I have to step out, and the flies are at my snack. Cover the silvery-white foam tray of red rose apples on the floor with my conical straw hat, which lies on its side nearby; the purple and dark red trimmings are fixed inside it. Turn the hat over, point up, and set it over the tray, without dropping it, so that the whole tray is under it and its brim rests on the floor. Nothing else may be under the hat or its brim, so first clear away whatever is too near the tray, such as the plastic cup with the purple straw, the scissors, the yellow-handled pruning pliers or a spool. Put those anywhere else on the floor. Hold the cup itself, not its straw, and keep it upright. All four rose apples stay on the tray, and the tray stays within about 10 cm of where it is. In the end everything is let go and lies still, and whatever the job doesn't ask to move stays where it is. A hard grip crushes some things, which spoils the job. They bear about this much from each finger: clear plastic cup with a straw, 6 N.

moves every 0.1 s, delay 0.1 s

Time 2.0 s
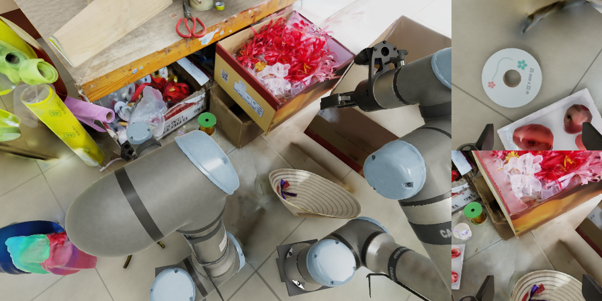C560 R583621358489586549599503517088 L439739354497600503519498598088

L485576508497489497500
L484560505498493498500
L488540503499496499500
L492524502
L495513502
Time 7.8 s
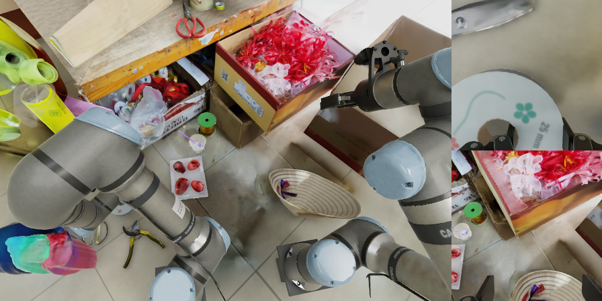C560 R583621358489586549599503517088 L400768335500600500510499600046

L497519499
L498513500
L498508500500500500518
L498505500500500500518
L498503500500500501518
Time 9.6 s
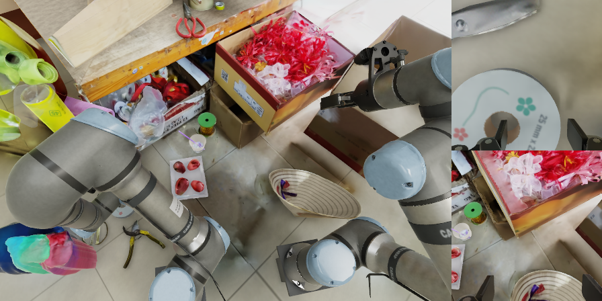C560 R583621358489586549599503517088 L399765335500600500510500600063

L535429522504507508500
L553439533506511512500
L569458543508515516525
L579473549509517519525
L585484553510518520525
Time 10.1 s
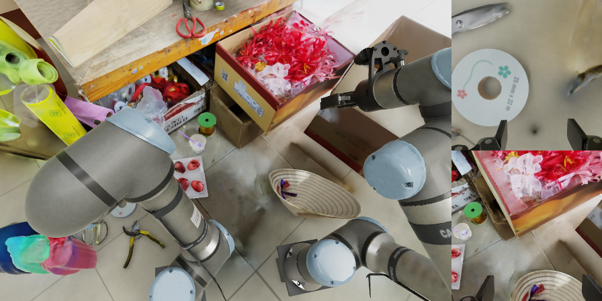C560 R583621358489586549599503517088 L413748344489599506520496598063

L589490555510519521525
L591493556511519521513
L592496556510519520500
L592497556511519520500
L593497556511519520500
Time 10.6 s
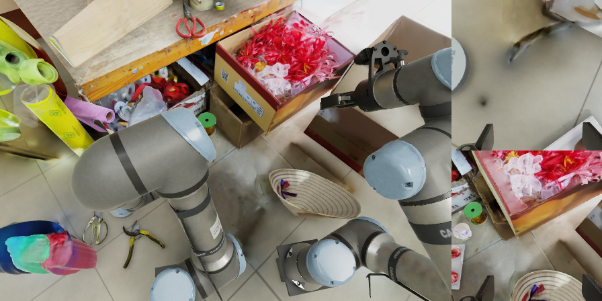C560 R583621358489586549599503517088 L440745361471594520540493591088

L593497556511519521500
L593497557511519521500
L593497557511519521500
L593497557511519521500
L592501558511519521500
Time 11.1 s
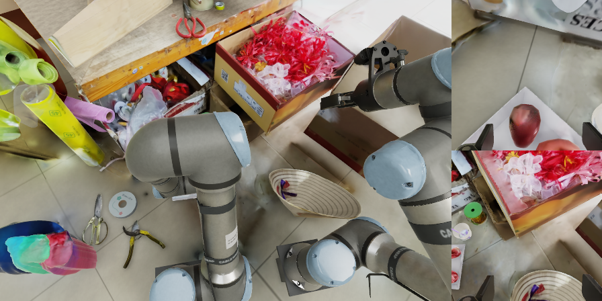C560 R583621358489586549599503517088 L464745376458584535557494582088

L590505558511519520500
L569519552509516517500
L549533545506512513500
L527537533504508508500
L511537524502504505500
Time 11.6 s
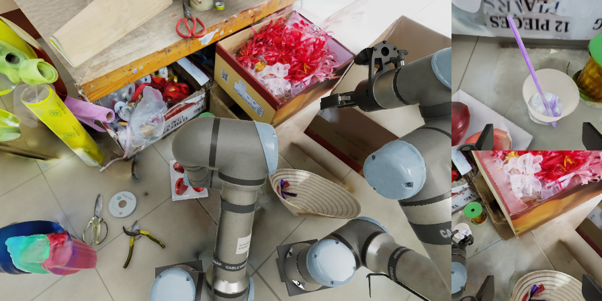C560 R583621358489586549599503517088 L488750393451570552572500569088

L504527515501502502500
L500517509
L500509505
L499504503
L499502502
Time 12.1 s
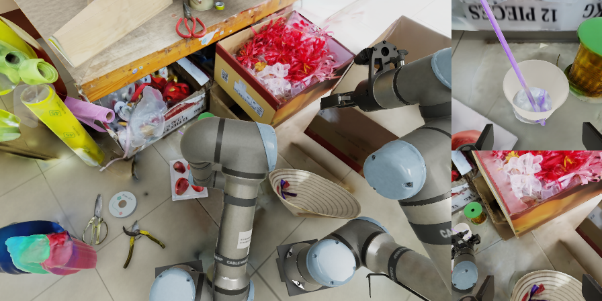C560 R583621358489586549599503517088 L490756396450569553573500568088

L499501502
hold
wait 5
L498504502
L496508505
L490519511501501500500
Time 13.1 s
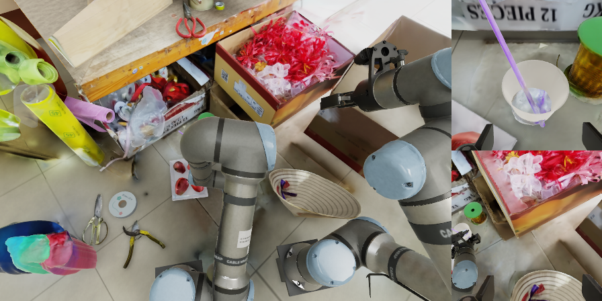C560 R583621358489586549599503517088 L489757397450569553573500568088

L485528517
L481531521
L478532524
L479528523
L480523521
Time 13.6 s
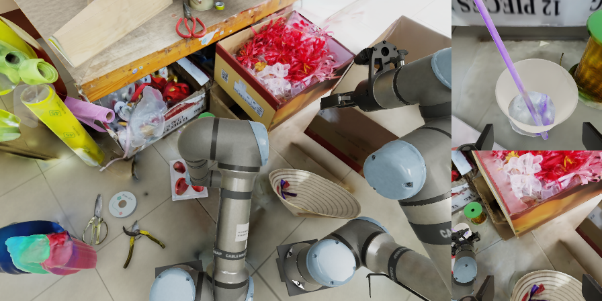C560 R583621358489586549599503517088 L485764402451568554574500568088

L482518519
L484515516
L489510512
L493507508
L496504504500500501494
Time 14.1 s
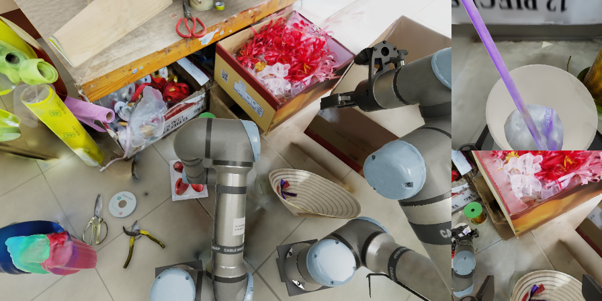C560 R583621358489586549599503517088 L479770408451568554574500567088

L498502502500500501494
L499500501500500501494
hold
L500493500
L500488500
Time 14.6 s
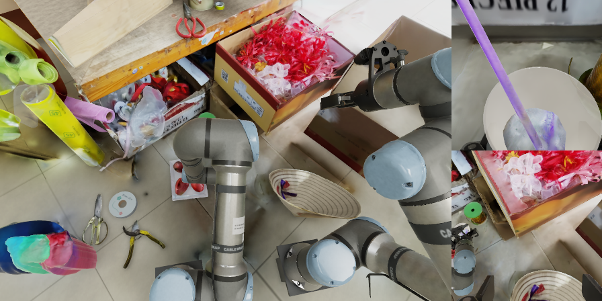C560 R583621358489586549599503517088 L479770408450568554574500568082

L500474499
L500461499
L500452495
L500445493
L500451492
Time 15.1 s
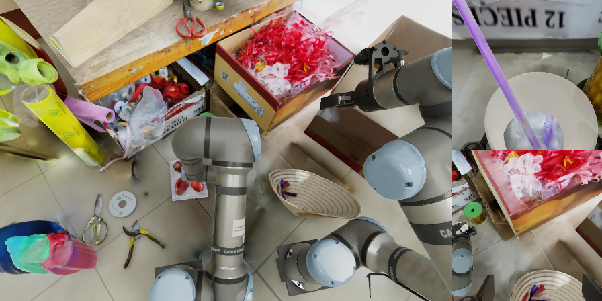C560 R583621358489586549599503517088 L479761408450568554574500568082

L500457492
L500470493
L500481495
L500489497
L500494498
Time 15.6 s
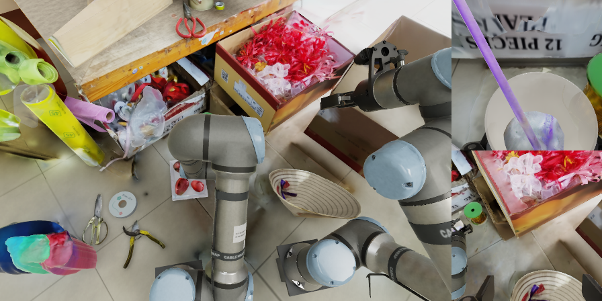C560 R583621358489586549599503517088 L479751406450568554574500567082

L500497499
L500498499
hold
hold
hold
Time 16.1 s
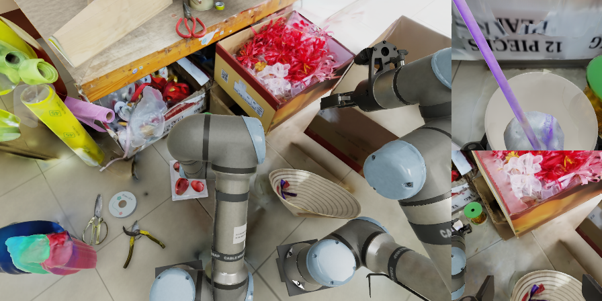C560 R583621358489586549599503517088 L478750405450568554574500567082

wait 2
L495499496
L490498491
L479494478
L469490468
L457487456
L449484447
L441484443
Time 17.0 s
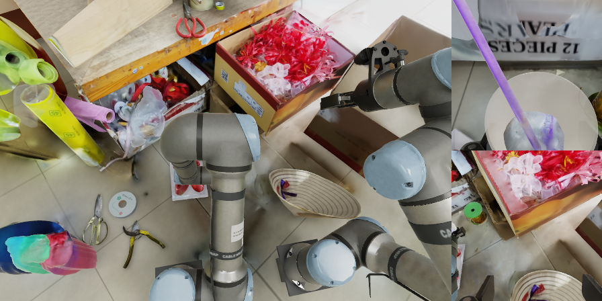C560 R583621358489586549599503517088 L470748397450568554574500568082

L436485442
L431488444
L427491447
L423495453
L420498457
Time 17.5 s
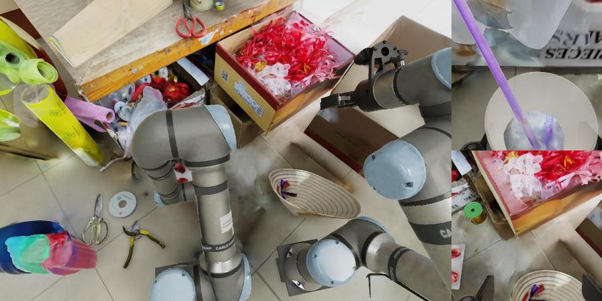C560 R583621358489586549599503517088 L449744380450568554574500568082

L418503462
L416507465
L415510469
L413512471
L413513473
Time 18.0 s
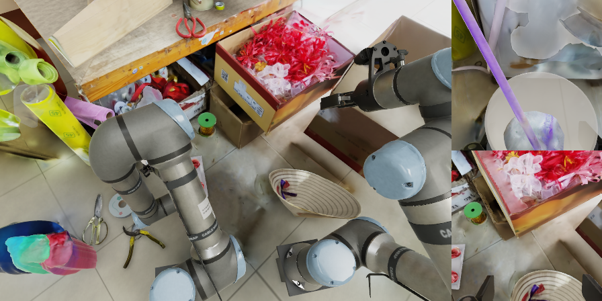C560 R583621358489586549599503517088 L427745371450568554574500568082

L412515474
L416523476
L419531477
L436544481
L452553484
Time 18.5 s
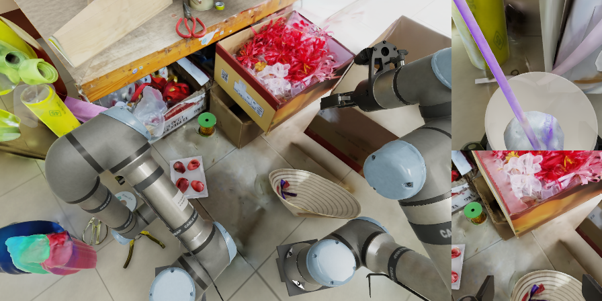C560 R583621358489586549599503517088 L399752363450568554574500568082

L470551489
L482546493
L491538496
L495531498
L498522499
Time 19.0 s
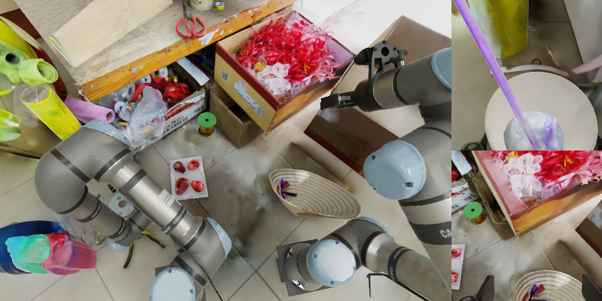C560 R583621358489586549599503517088 L392764360450568554574500568082

L499514499
L499508500500500500506
L500504500500500500506
L500502500500500500506
L500501500500500500506
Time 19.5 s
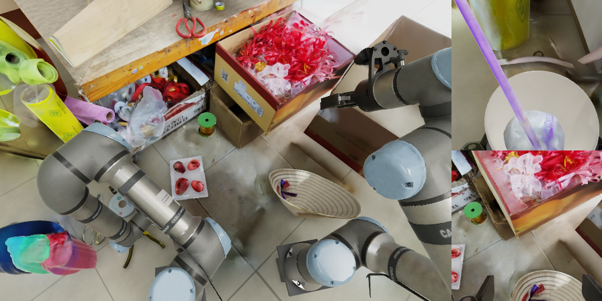C560 R583621358489586549599503517088 L391769360450568554574500568086

hold
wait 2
R504506499500497499500 L505497495
R508511497500495499500 L509494490
R517525493500489497500 L517485482
R524536490500484496500 L522477476
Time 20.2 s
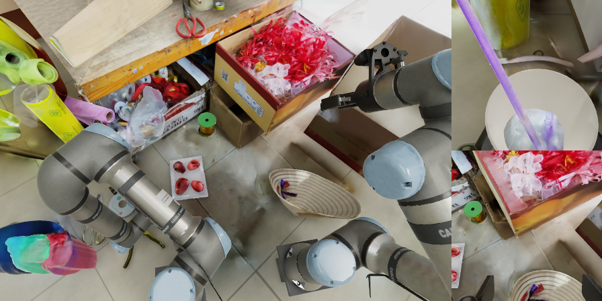C560 R585623357489586549598502520088 L392768359450568554574500568088

R535552486500477494500 L521454477
R543564483500471493500 L518433480
R550574480501467492500 L514413483
R553580477501464491500 L511401484499500499500
R554583473501462491500 L500396479496500496500
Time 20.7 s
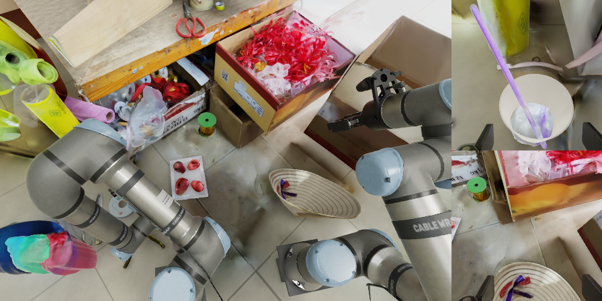C560 R595638353483587545591496542088 L397754353450568554574500568088

R554584469501462491500 L490395474493500493500
R551584462501462491500 L473403464488500488500
R548583455501462491500 L459412456483500484500
R543581446501463491500 L447422448479500481500
R538578439500464492500 L437427443476500478500
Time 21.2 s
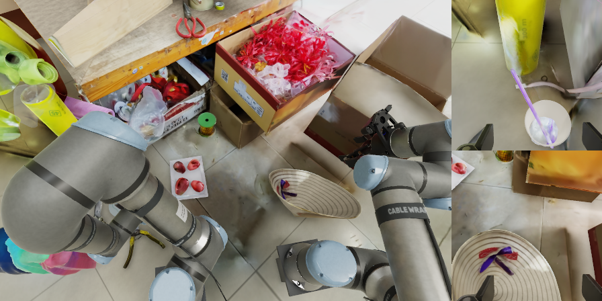C560 R612665342475590536564487576088 L390723345457578546574500568088

R530573430500466492500 L428428438474500476500
R524569423500467493500 L423426434472500474500
R518565418500469493500 L419424430471500473500
R514561415500471493500 L416421427470500471500
R511555421500474494500 L421424430471500473500
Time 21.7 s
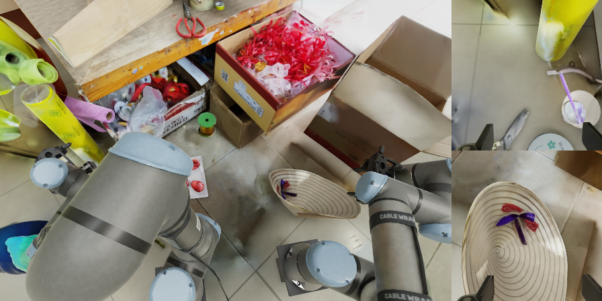C560 R621687320471592527532483593088 L371708330475593526573500568088

R509549427500477495500 L427428434473500474500
R507539441500481496500 L440439444478500478500
R505530453500485497500 L454452455482500483500
R503520468500490498500 L471468471488501489500
R502512480500494499500 L483481482493501493500
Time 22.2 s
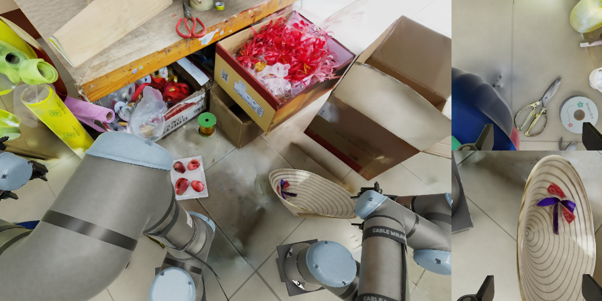C560 R623698303471593521513482597088 L353691315496600505573500568088

R501507489500497499500 L492490491496500496500
R500504494 L496495495
R500502497 L499498497
R500501498 L500499498
hold
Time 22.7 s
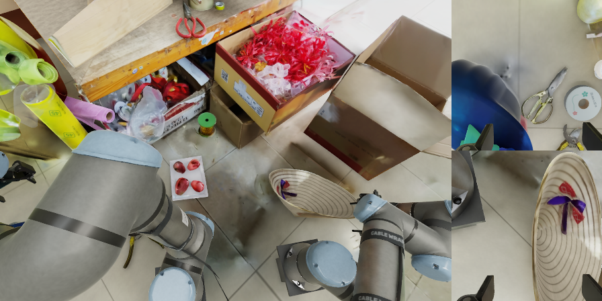C560 R623701299471594520509482598088 L349687312500600500573500568088

hold
hold
hold
hold
R499506501500500500460
R498512502500500500460
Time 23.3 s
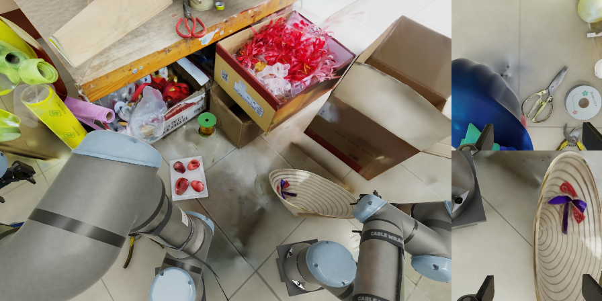C560 R623701299471594520509482598088 L349687312501600499573500568088

R495526504500499500460
R492538506
R489545507500499500460
R487548509500499500472
R487543508500499500487
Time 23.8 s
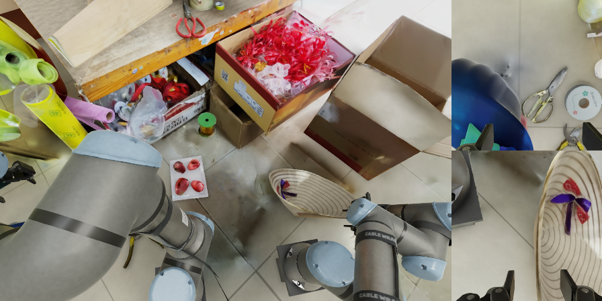C560 R622709300471594520508482598049 L349687312500600500573500568088

R488537507500500500489
R492526505500500500492
R495517503
R497509502500500500463
R498504501500500500463
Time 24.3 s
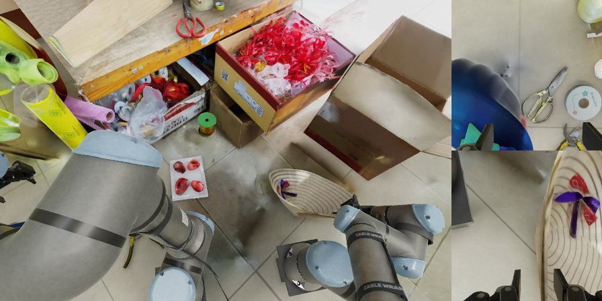C560 R619719302471594520508482598037 L349687312500600500573500568088

R498502501500500500463
hold
R499500501500500500470
R499500500500500500486
R499495500
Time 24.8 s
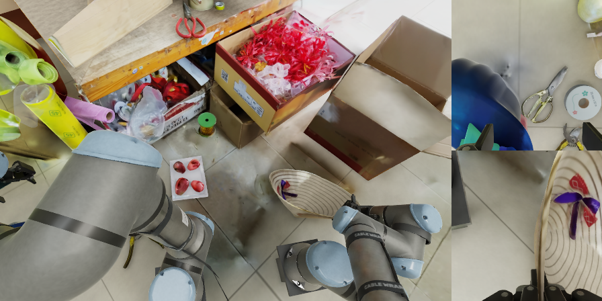C560 R618720302471594520508482598004 L350687312500600500573500568088

R499491500
R497481502499501500500
R496473505498502500497
R490463511494506500497
R484456517490509501497
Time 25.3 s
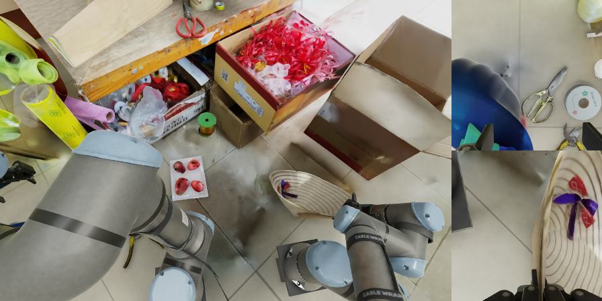C560 R617716302471594519509483598003 L350687312500600500573500568088

R478452522487512501498
R473450526484513501498
R472453525485513501498
R473458523486512501498
R478466519489510500498
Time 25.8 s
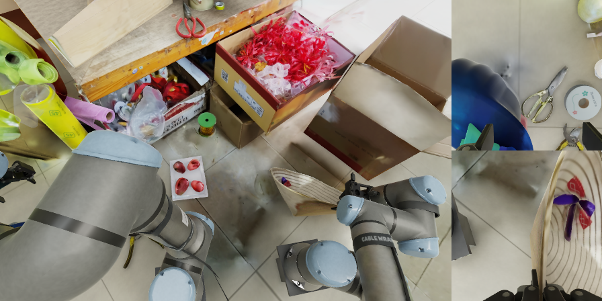C560 R610702309471595508522498598002 L349687312500600500573500568088

R482473515491508500498
R488481511494505500498
R493488507497503500498
R496493504
R499496502
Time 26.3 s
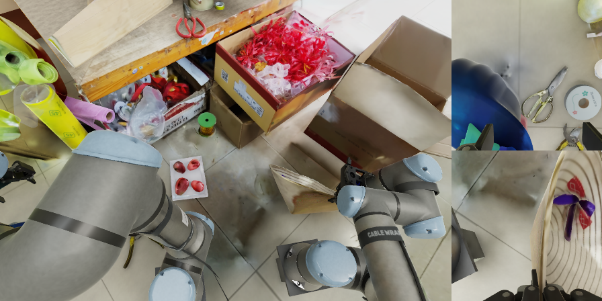C560 R606696313472596503528505596002 L349687312500600500573500568088

R500497501
R500498501
R500498501
hold
hold
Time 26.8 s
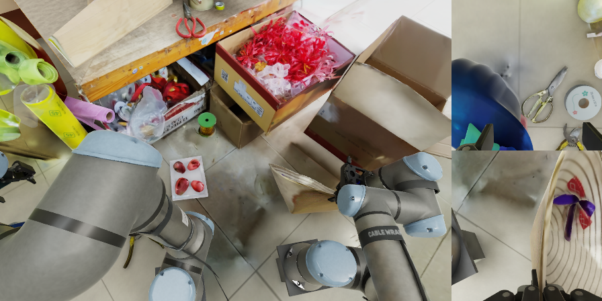C560 R606695313472596503528505596002 L349687312500600500573500568088

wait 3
R497496503498502500498
R493492505496503500498
R484483512493506501498
R477475517490509502498
R464464525486513503498
R454456532482516504498
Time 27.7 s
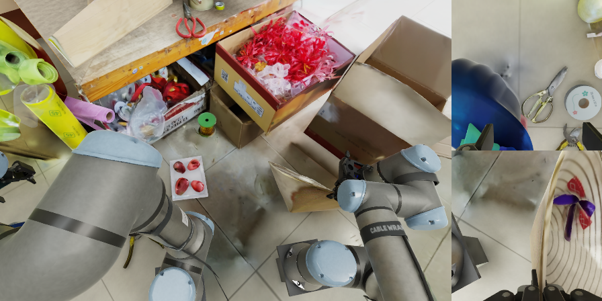C560 R602690316471596499533511594002 L349687312500600500573500568088

R441449539479520505498
R432445543476522506498
R423444546475524507498
R418445547474525508498
R413448547474526510498
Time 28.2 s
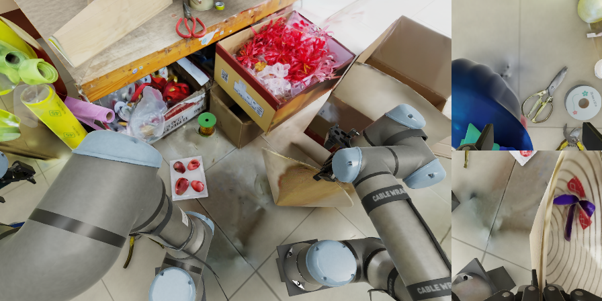C560 R583674329463592485551534579002 L349687312500600500573500568088

R409451547474527511498
R405456545475527513498
R402460544476528515498
R399466540478528518498
R396471537479529520498
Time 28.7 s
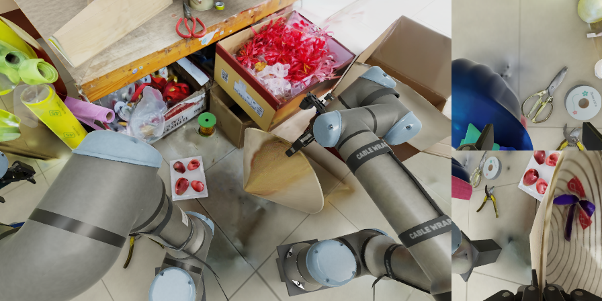C560 R555661343445580476563558551002 L349687312500600500573500568088

R396479531482528522498
R396486525484528523498
R401496517487527524498
R407503511489525524498
R413513506491524524498
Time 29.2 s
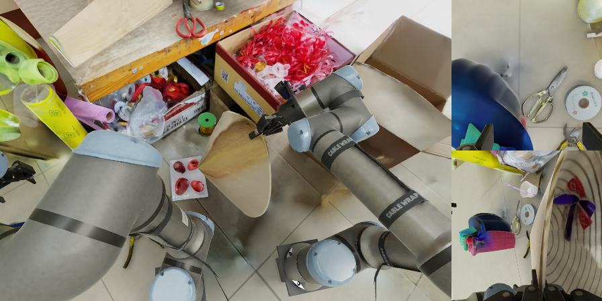C560 R524656353423562485558578521002 L349687312500600500573500568088

R418520503493522524498
R436519500495517519498
R437530499496517520498
R449529498497514517498
R447538499497515519498
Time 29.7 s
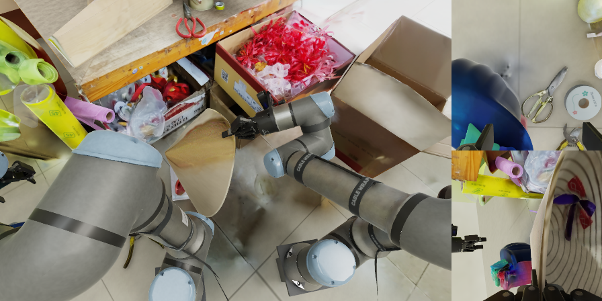C560 R504661355411545498545589508002 L349687312500600500573500568088

R458533498498512516498
R458549501498512518498
R458564503499513520498
R465577507500512520498
R472586509500510520498
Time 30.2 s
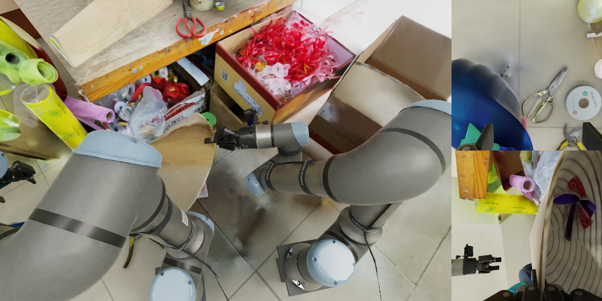C560 R492673356405530508531595502002 L349687312500600500573500568088

R482583510500508518498
R490577510500506516498
R496563508500504512498
R500550506500502509498
R501533504500501506498
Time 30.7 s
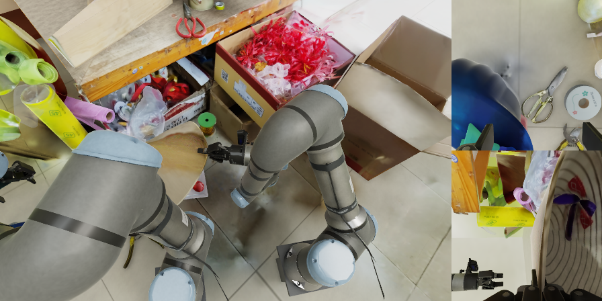C560 R486698359402512516512599501002 L349687312500600500573500568088

R501520502500501503498
R502511501
R501506501
R501503501
R501502501
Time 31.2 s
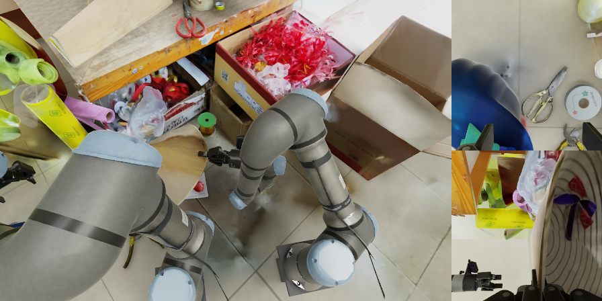C560 R486702360402509517510600501002 L349687312500600500573500568088

hold
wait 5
R501505499
R503510499
R505515499
R506519499
